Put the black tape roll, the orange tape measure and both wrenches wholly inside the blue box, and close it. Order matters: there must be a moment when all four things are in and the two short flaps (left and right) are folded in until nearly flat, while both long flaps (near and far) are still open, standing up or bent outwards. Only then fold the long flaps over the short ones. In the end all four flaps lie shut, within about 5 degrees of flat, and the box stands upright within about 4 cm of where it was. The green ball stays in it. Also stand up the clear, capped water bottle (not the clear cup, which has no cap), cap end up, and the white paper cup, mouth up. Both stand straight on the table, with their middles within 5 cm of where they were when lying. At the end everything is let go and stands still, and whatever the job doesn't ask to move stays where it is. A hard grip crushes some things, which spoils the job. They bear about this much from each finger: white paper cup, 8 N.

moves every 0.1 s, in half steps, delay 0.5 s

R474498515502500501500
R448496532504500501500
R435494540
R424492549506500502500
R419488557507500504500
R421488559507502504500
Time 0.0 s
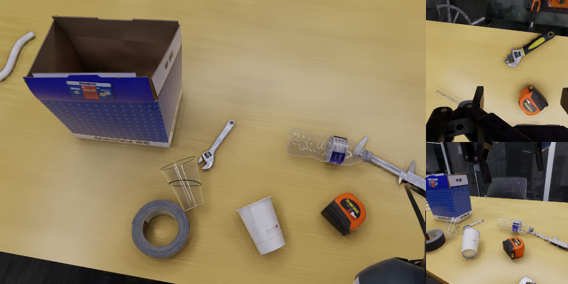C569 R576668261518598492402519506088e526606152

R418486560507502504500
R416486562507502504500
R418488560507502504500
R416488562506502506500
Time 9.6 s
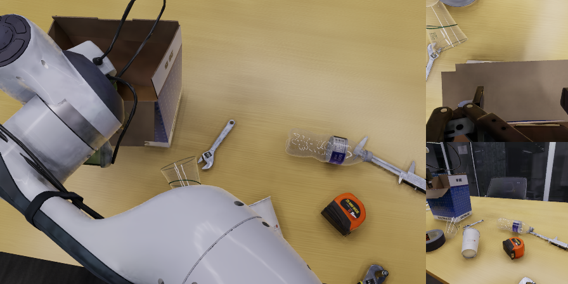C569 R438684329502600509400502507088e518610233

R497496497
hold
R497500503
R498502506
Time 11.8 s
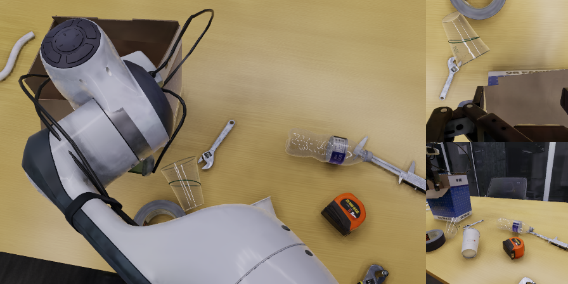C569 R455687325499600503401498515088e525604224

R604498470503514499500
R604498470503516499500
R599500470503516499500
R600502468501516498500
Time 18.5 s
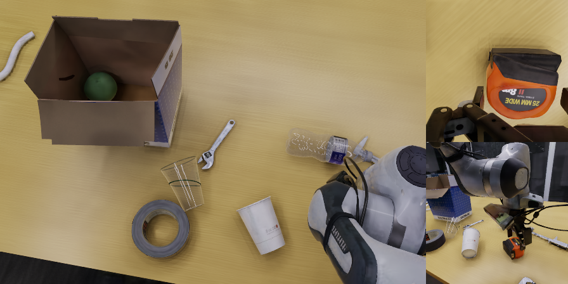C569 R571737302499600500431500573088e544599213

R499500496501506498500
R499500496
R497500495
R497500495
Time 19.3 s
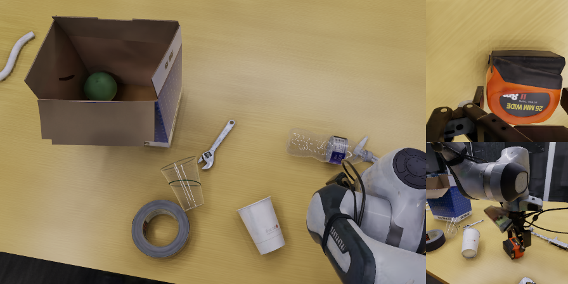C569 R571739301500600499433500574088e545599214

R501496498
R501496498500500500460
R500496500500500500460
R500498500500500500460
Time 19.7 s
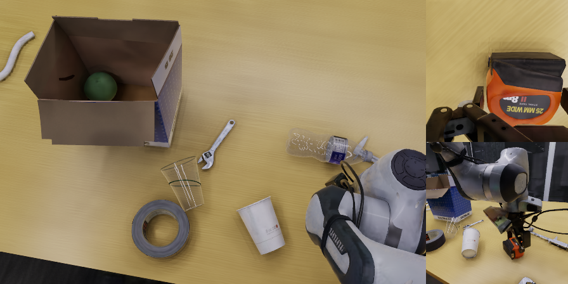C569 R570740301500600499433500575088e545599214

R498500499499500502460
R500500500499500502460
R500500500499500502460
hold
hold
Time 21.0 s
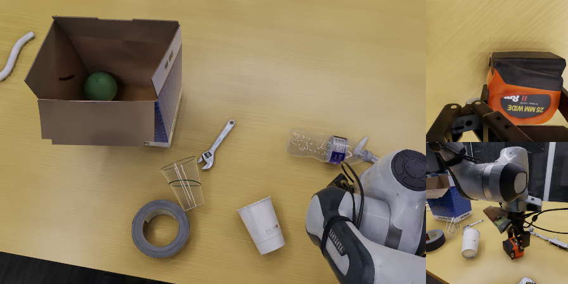C569 R570739301500600500433500575076e544599213

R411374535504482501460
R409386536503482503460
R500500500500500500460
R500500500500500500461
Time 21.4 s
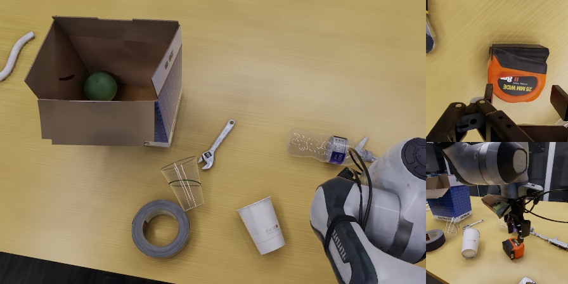C569 R570725302501600499433501574066e540597205

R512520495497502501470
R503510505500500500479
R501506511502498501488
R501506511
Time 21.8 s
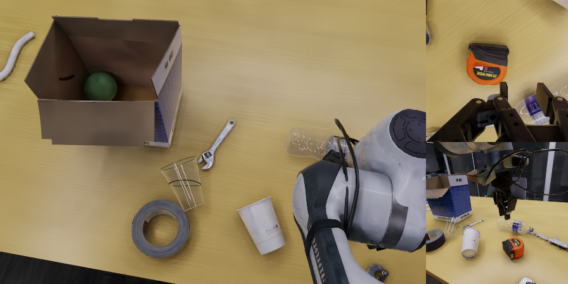C569 R558706306502600503427499569035e535596195

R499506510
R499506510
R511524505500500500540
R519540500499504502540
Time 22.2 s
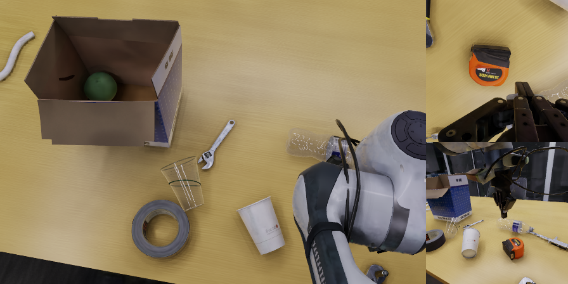C569 R559707304502600502428500570002e535595194

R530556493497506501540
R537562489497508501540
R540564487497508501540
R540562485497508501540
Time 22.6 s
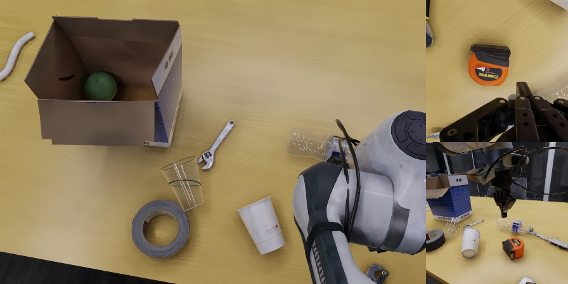C569 R559707305502600502428500570002e535595194

R538562487497506501540
R538562487498506499540
R531564489498504499534
R526568491498502499526
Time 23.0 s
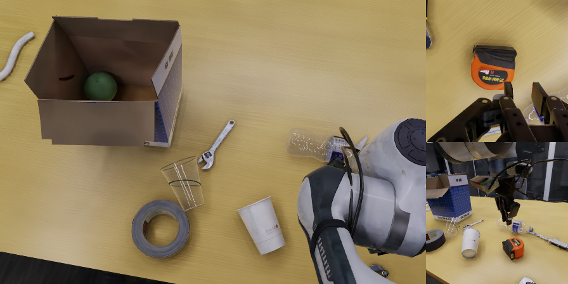C569 R562714304501600501430499572034e536596197

R519568493498500499517
R516564497499500497508
R513554500
R511538499
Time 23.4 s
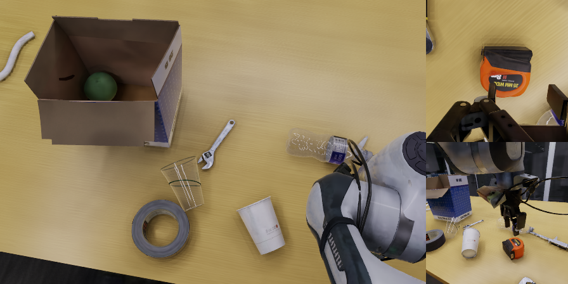C569 R567722302499600500434499575067e539596202

R511530499
R511524499
R511524497
R511524497
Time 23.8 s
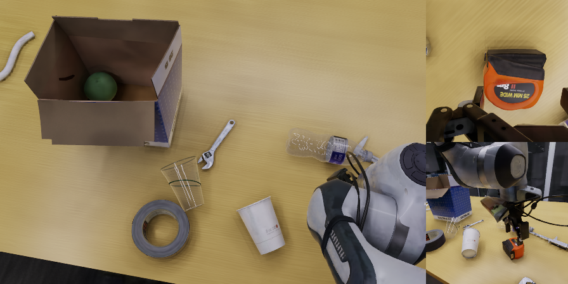C569 R569732301498600500435499576088e542597208

R509530497
R509536497
R509540499
R509534499
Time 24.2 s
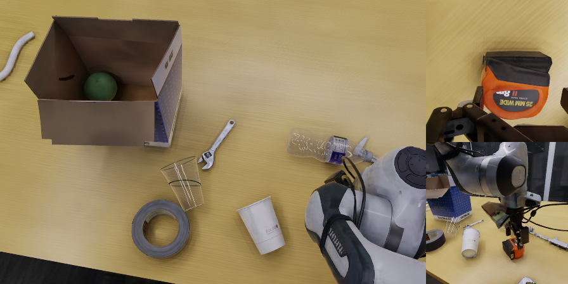C569 R569736301498600500434499575089e543598211

R509520499
R511510499
R511502499
R511500499
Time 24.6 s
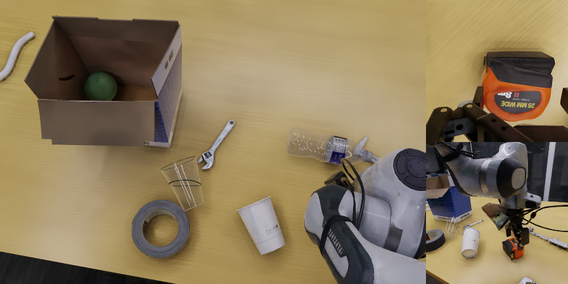C569 R569737301499600501434499575088e543598211

R511500499
R508500500
R506502502
R502502501
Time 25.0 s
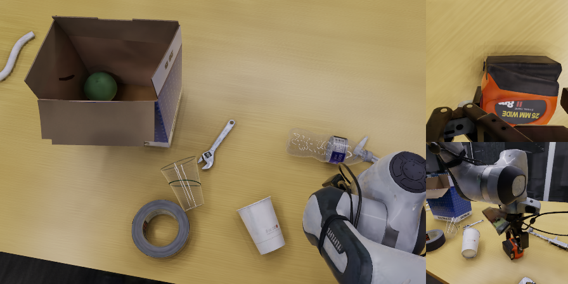C569 R569741301498600500434499575088e544599214

hold
hold
R501496498
R499490496
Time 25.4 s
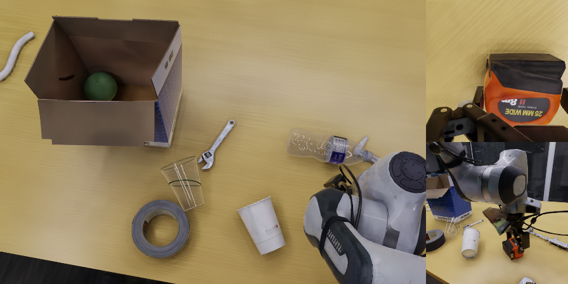C569 R570741301500600500434500575088e545599214

R499490496
R499490496
R499490496
R499490496
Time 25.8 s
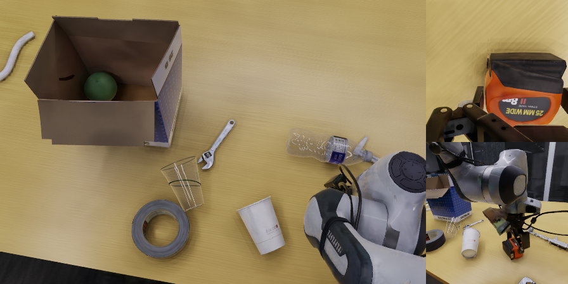C569 R570740301500600500434500575088e545599214

R499492496
R499492496
R498496493
R498498493
R496500492
R498502493
R497502495
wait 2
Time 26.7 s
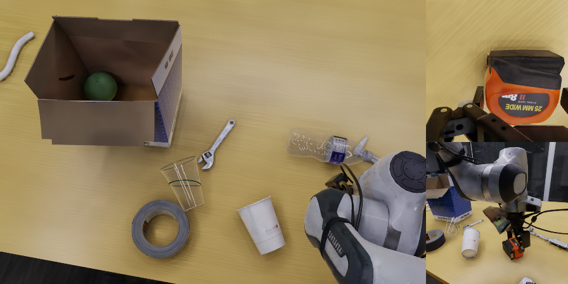C569 R570739301500600501434500575088e544599213

hold
hold
hold
R499500502500498500460
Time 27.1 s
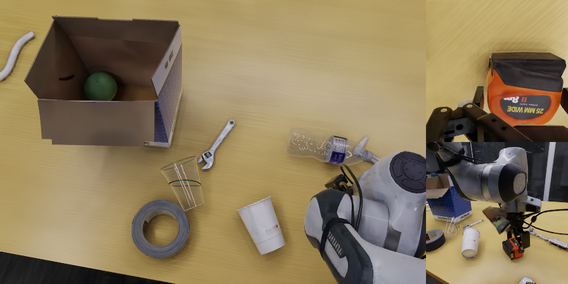C569 R570740300500600500434500576088e544599213

R499500502500498500460
R499500502500498500460
R499500502500500500460
R499500502500500500460
R499500502500500500460
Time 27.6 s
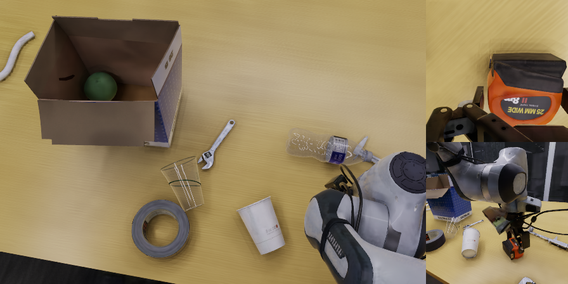C569 R570740300500600500434500576087e544599213

hold
hold
hold
hold
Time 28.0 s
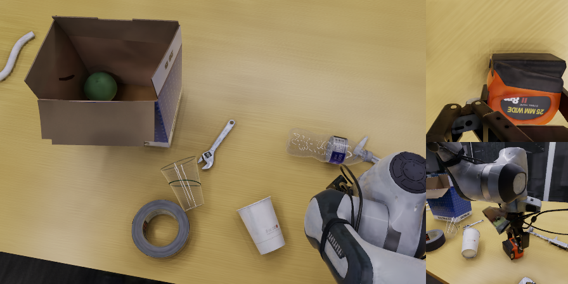C569 R570740300500600500434500575076e544599213

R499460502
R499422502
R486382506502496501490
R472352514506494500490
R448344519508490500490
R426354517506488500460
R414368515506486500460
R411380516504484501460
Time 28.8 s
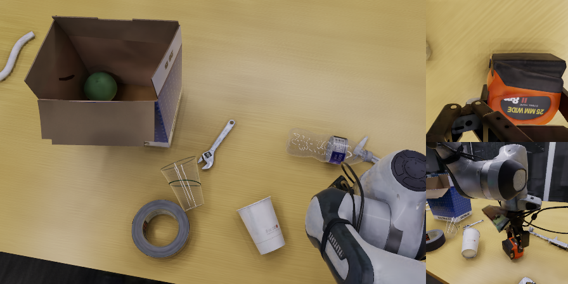C569 R570738299500600498434501575076e544598212

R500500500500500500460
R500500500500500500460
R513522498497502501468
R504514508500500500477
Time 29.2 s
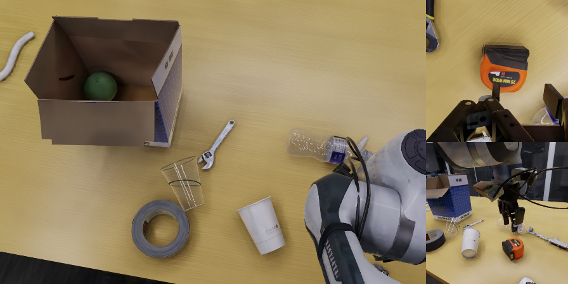C569 R564714301501600501430500571052e537596197

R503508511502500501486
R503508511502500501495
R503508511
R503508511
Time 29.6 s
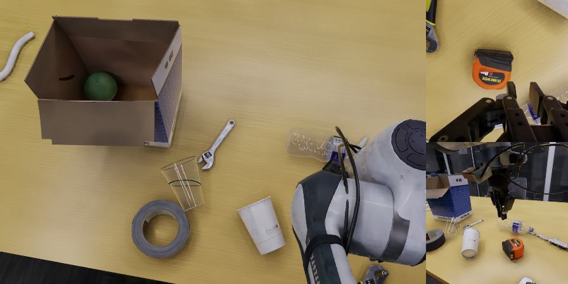C569 R558706301501600502427500569019e533595190

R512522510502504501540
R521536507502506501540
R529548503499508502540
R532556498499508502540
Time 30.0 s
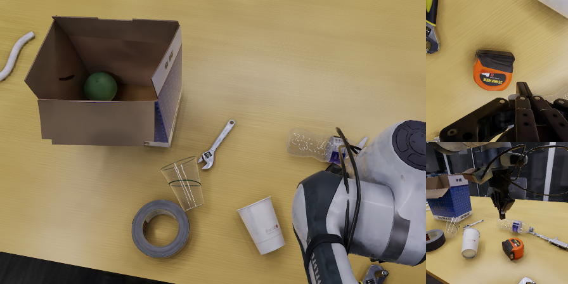C569 R558706300501600501427500569000e534595190

R533556496499508502540
R533556496500508500540
R533554496500508500540
R533552496500508500540
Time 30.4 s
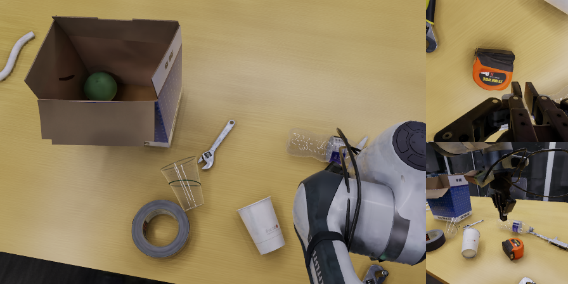C569 R560709301501600502428500569017e534595192

R533554496498508499534
R530556497498506499526
R523560499499504497517
R519564500501502498508
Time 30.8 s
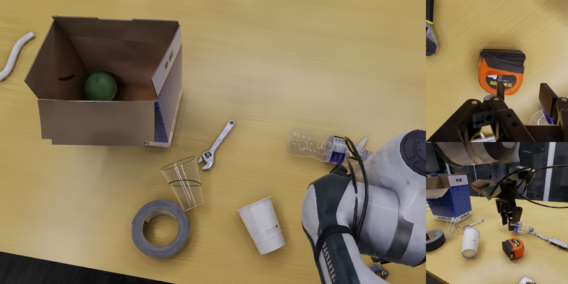C569 R564716300500600501431499572050e537596197

R515564498
R511558497
R511548499
R511532499
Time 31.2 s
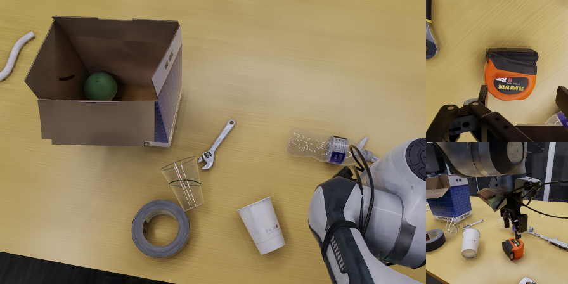C569 R567723300499600500433499575080e539596201

R511524499
R511520499
R511520499
R509522497
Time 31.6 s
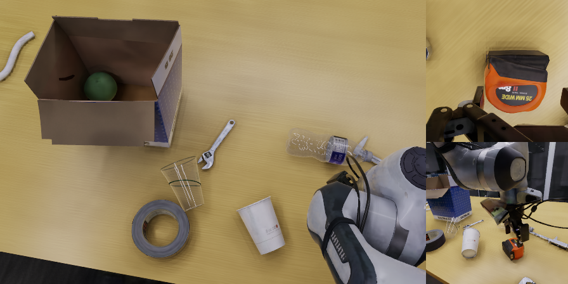C569 R568733300498600500434498576088e542597208

R509524497
R509524497
R509520497
R509514497
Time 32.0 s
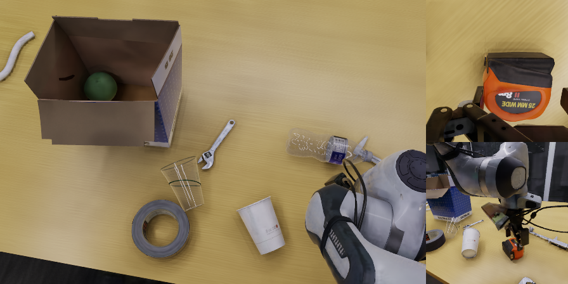C569 R569736300498600500434498575088e543598210

R509508497
R509504497
R509502497
R508502496
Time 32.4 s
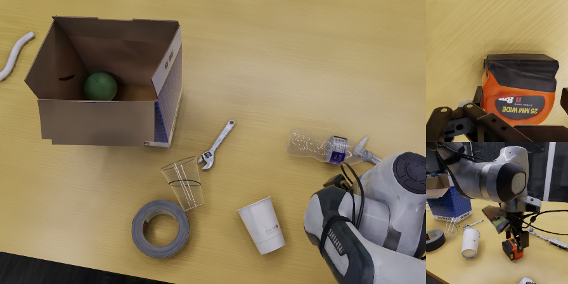C569 R569739300498600500434498575088e544599212

R503502497
hold
hold
hold
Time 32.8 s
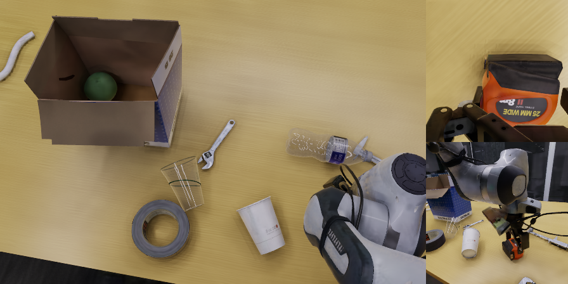C569 R569740300498600500434499575088e544599214

hold
hold
R497498501500500500460
R497498501500500500460
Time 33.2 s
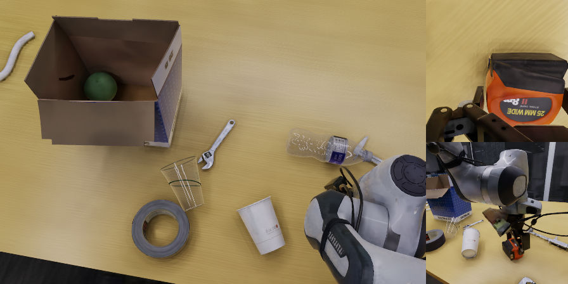C569 R570741300499600500434499575088e544599213

R497498501500500500460
R497498501500500500460
R497498501500500500460
R497498501500500500460
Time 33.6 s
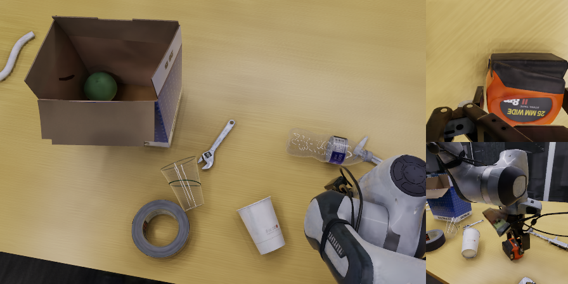C569 R570741300499600500434500575088e544599213

hold
hold
hold
hold
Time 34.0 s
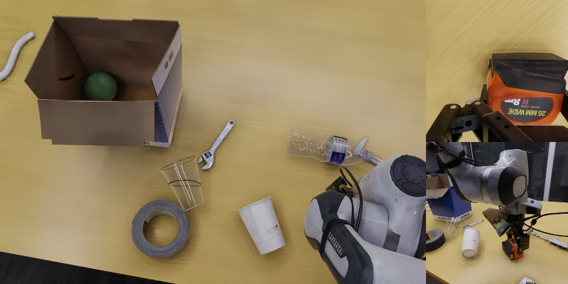C569 R570741300499600500434500575077e544599213

hold
hold
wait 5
R503494499
R503490499
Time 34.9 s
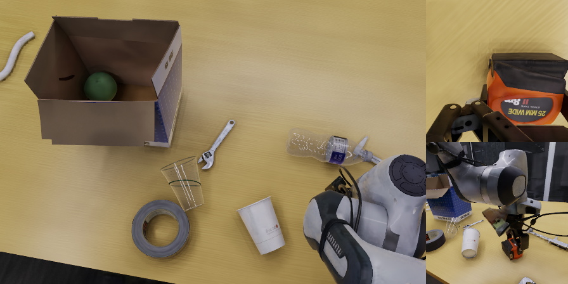C569 R569741300500600500434500575077e544599213

R503486499
R503480499
R503480499
R503482499
R501484498
R501488496
R501488496
R501488496
R501488496
R501490498
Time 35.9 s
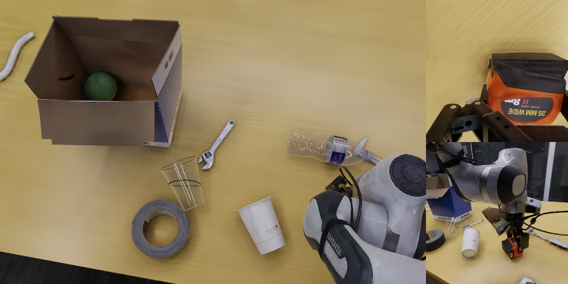C569 R570740300500600501434499575077e544599213

R502494501
hold
hold
hold
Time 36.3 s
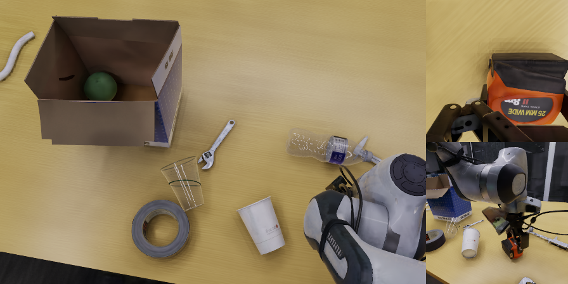C569 R570740300500600500434500575077e544599213

hold
hold
hold
hold
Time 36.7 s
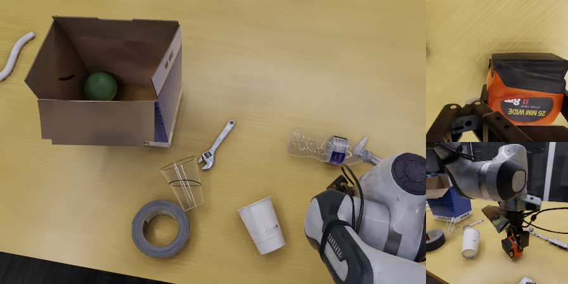C569 R570738299500600500434500575077e543598211

hold
R499504502
R499504502
R499478502
R499454502
R492424504
R486400504503498499490
R465380506503492499490
R444372505505488497490
R424370508505486497490
R416372507507484498490
R416374507507484498490
